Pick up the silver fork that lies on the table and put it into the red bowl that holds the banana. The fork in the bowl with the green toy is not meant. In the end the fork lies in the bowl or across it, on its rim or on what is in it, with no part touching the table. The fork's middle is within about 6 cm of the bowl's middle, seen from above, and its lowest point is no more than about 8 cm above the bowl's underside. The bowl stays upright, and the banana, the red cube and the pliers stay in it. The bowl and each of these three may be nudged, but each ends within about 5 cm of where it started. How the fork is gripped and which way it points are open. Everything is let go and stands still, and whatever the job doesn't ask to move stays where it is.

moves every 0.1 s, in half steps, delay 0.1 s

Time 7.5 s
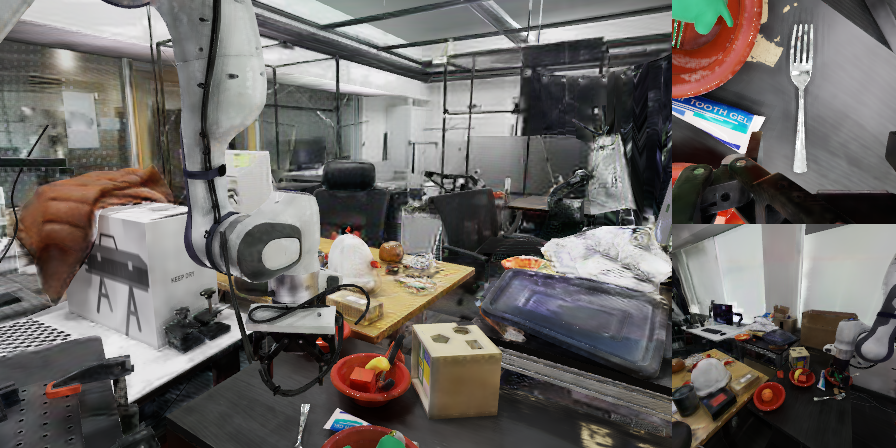C511 R482609411499600499400499507088e444447372

R521512504502494498500
R520506502502494498500
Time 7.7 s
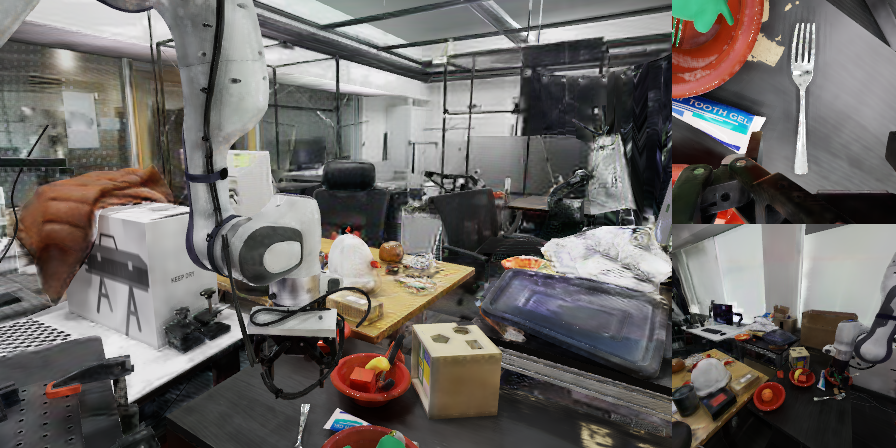C511 R482610411499600499400499507088e444447372

R518504502
R518502500
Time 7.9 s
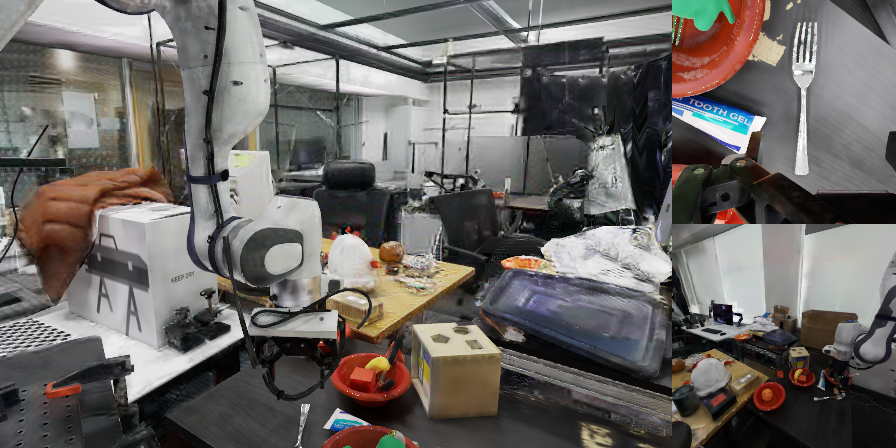C511 R482611412499600499400499506088e445448373

R516502500
R514502500
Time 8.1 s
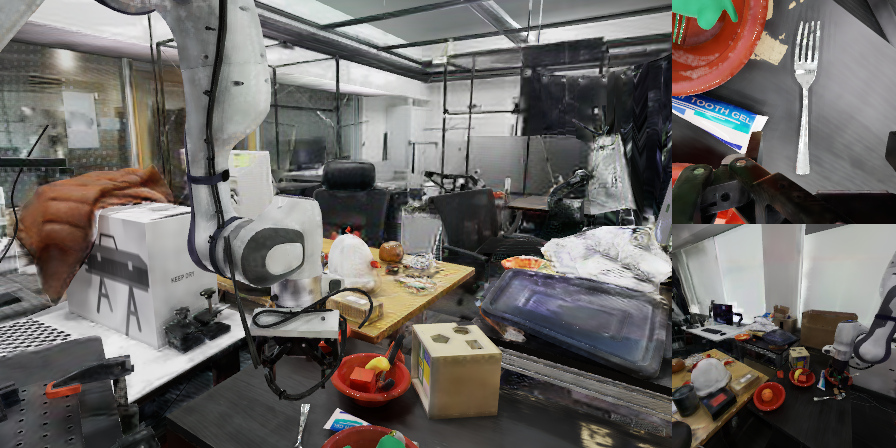C511 R483611412499600499400499505088e445448373

R508502501
R504502502
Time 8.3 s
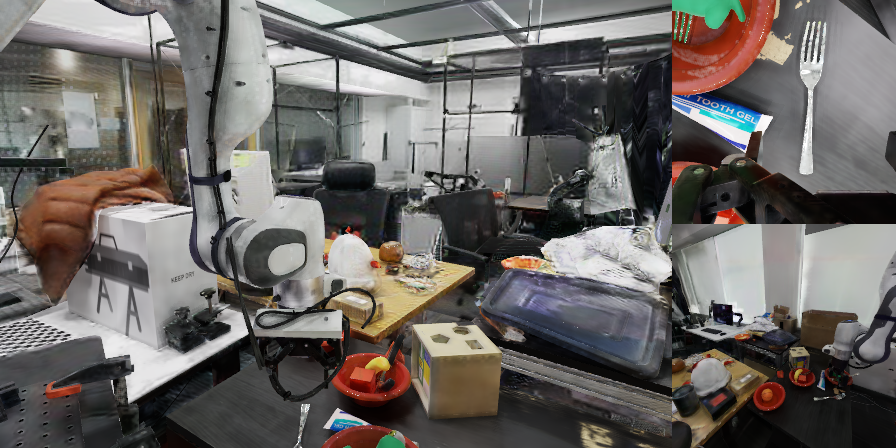C511 R484611411500600500400500504088e445448372

hold
hold
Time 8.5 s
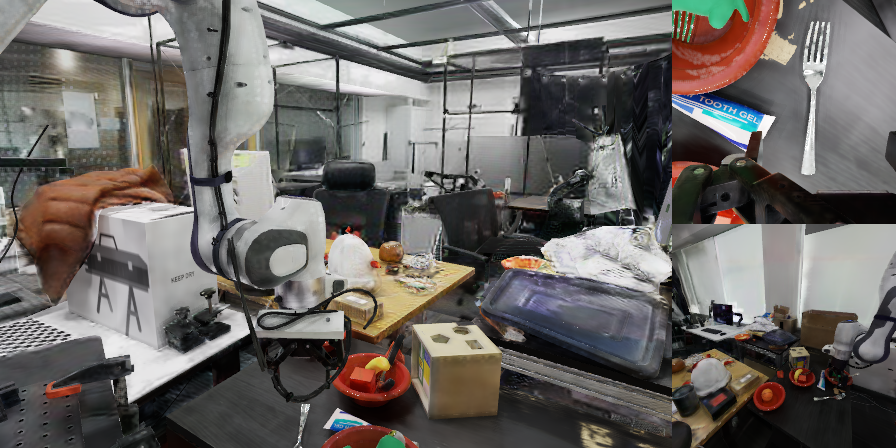C511 R485611411500600500400500504088e446449372

hold
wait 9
R498504502500502500460
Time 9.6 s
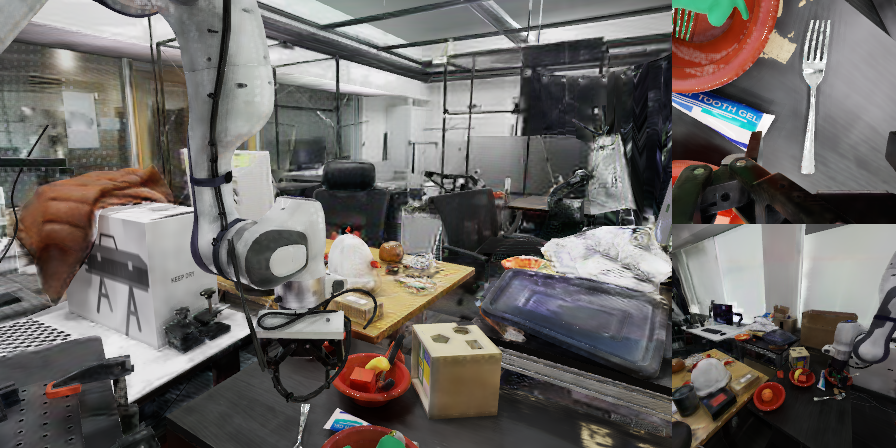C511 R484611412500600500400500504088e446449372

R498510502500502500460
R497528508500502500460
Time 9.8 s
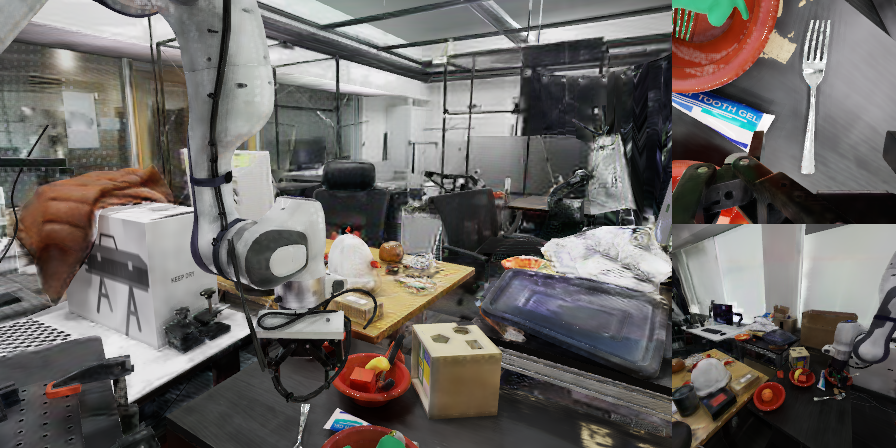C511 R484611412500600500400500504085e446449372

R495546513500502500462
R494572517500502500472
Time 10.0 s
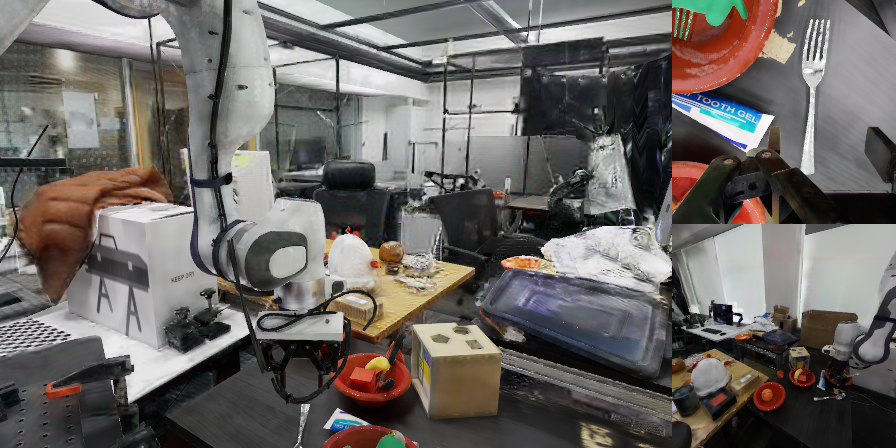C511 R484612412500600500400500504059e446450373

R496586517498504498483
R502578514498504498493
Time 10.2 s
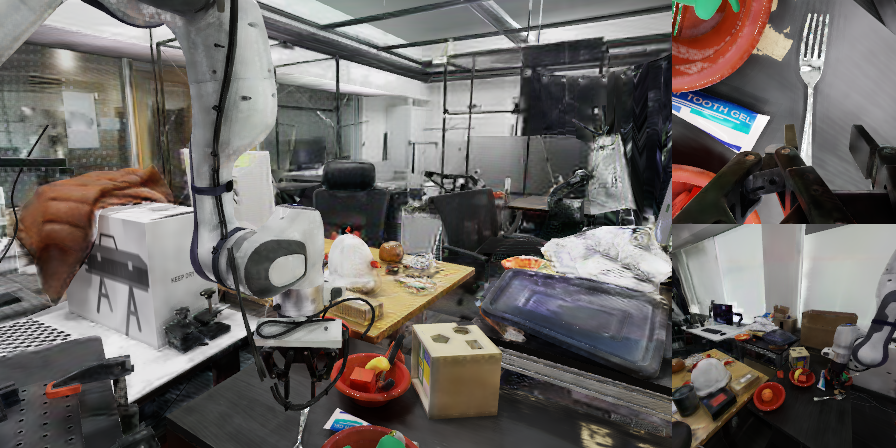C511 R483616413499600501400499503040e448453374

R505572509
R509562507
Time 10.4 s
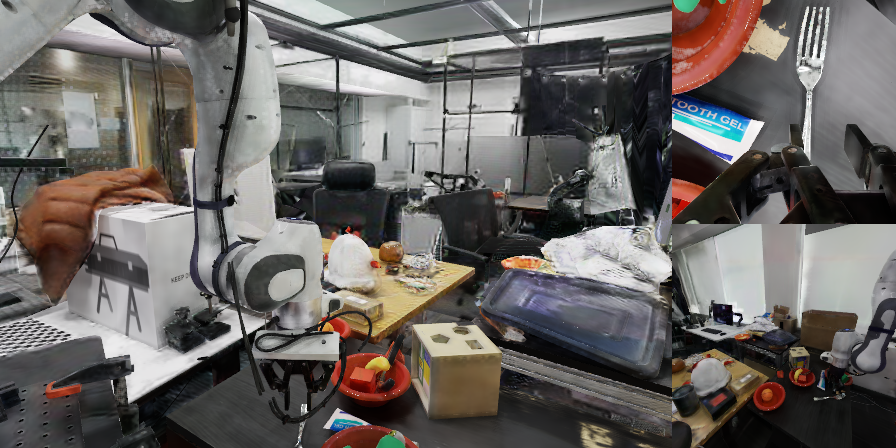C511 R482622414499600501400499503036e449458377

R511554505
R510548503
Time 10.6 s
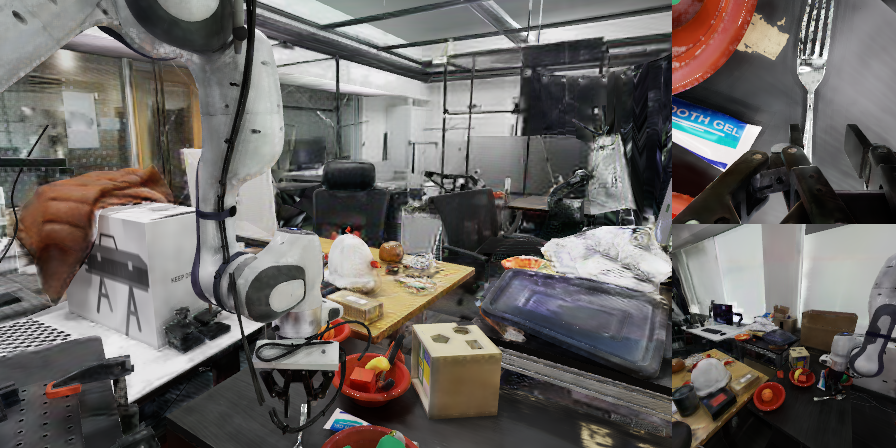C511 R482626415498600501400498503036e451461378

R510540503
R508530501
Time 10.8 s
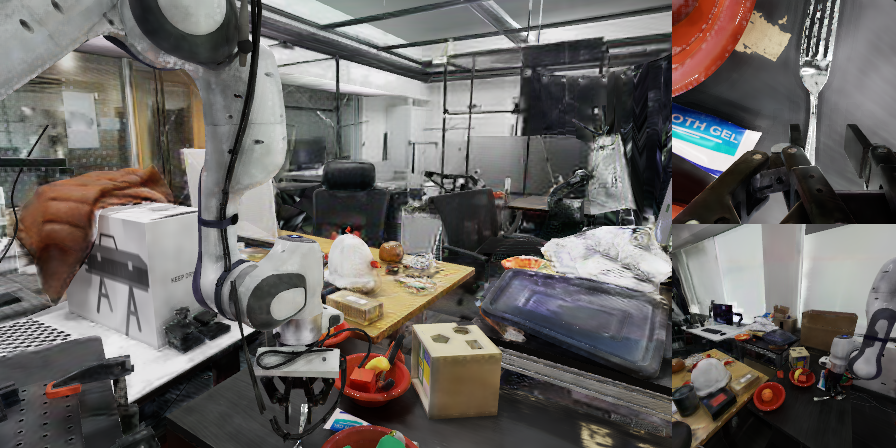C511 R482628415498600501400498503036e451464379

R508524501
R508522499
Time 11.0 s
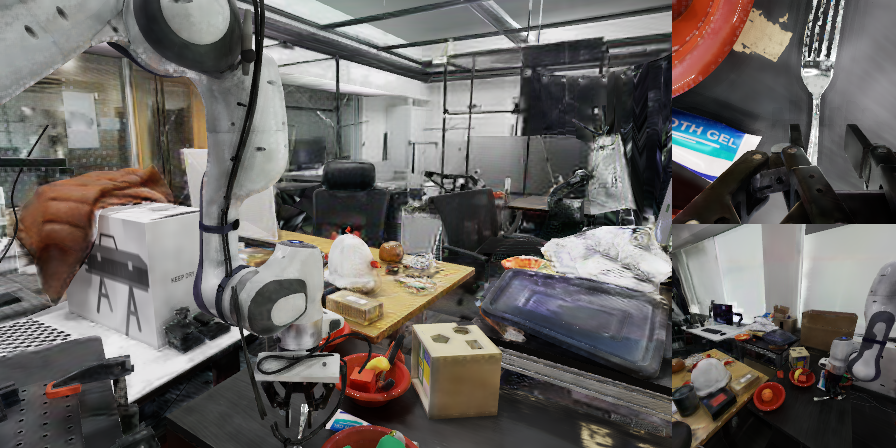C511 R482631415498600501400498503036e452466380

R508524499
R508526499
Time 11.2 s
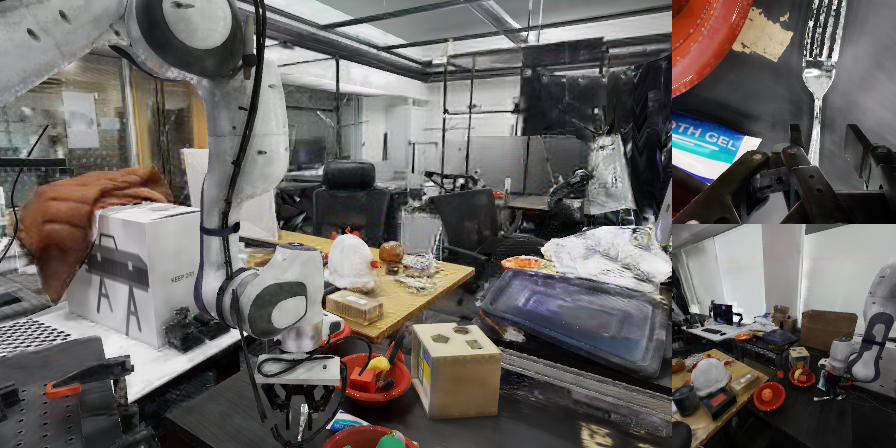C511 R482632415498600501400498504036e452467380

R506526499
R506520499
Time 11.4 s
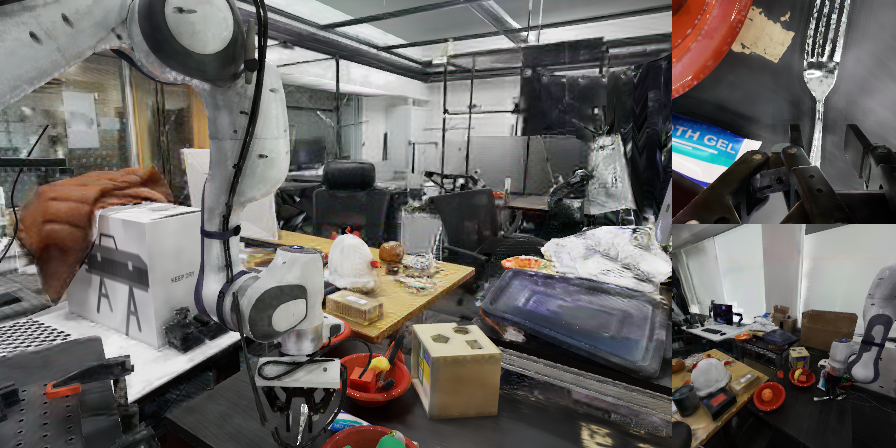C511 R482633415498600501400498504036e453468380

R506514499
R508508497
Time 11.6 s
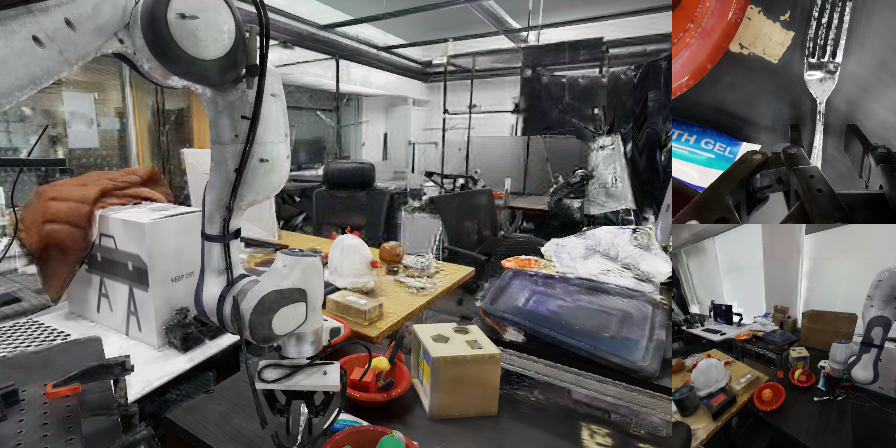C511 R482635415498600501400498504036e453469381

R508506497
R506504497
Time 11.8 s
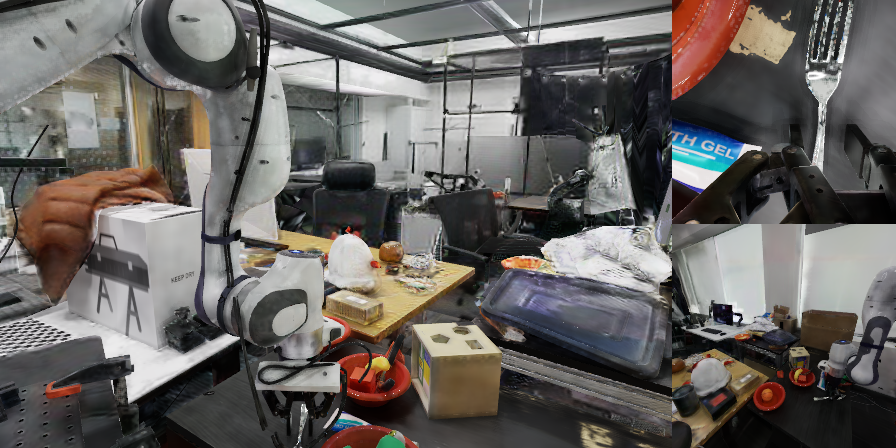C511 R482635415499600501400499504036e453470381

hold
hold
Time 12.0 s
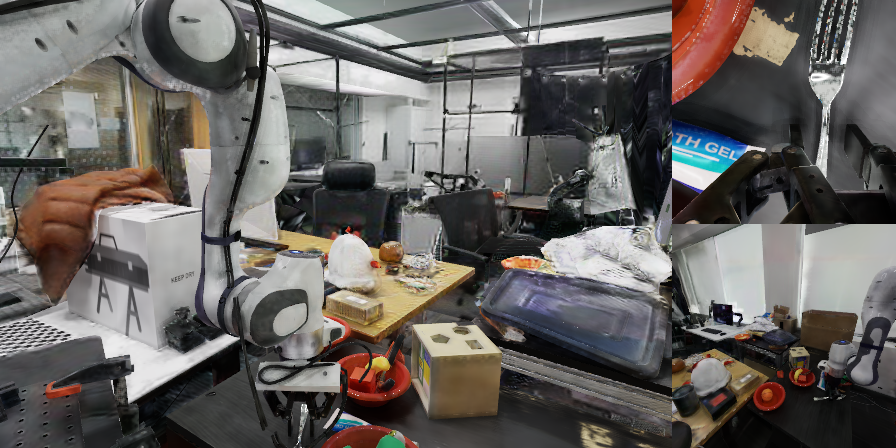C511 R483635415500600500400500505036e452470382

hold
hold
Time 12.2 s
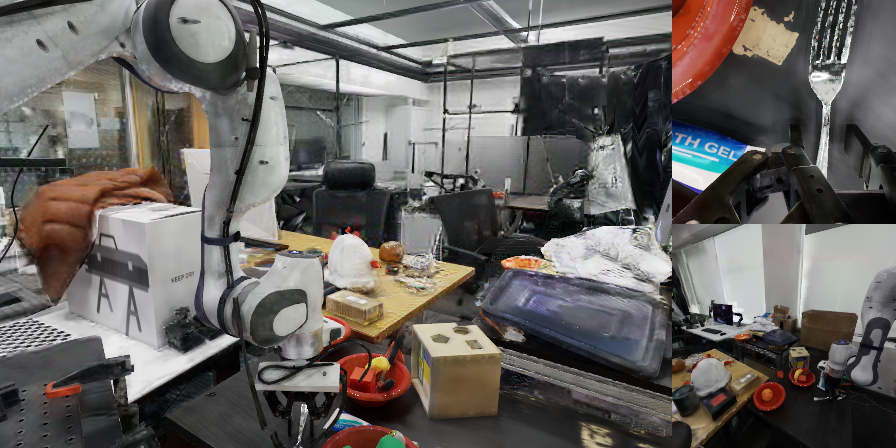C511 R483636415500600500400500505036e452470383

hold
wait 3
R500500500500500500464
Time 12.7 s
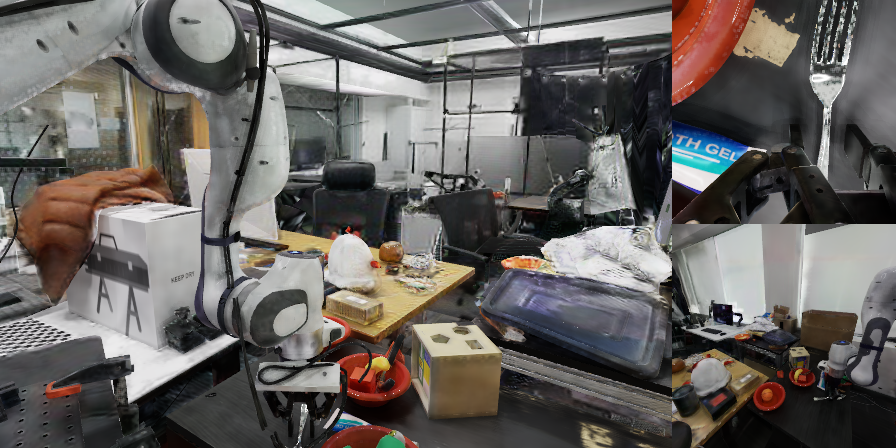C511 R483636415500600500400500505036e452470383

R500500500500500500464
R500500500500500500467
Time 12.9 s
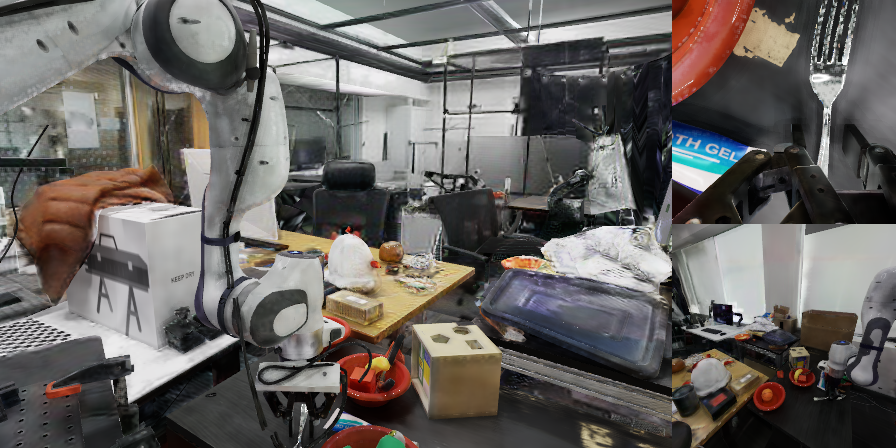C511 R483636415500600500400500505028e452470383

R500500500500500500477
R500500500500500500488
